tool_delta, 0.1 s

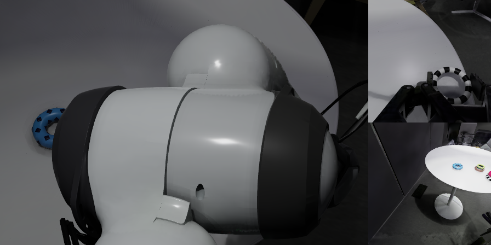R 230 900 573, 50 58 64, 80 -2 -60, 59. Camera 950, 0 81 58, 100 0 0

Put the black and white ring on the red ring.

R530494431499502502460
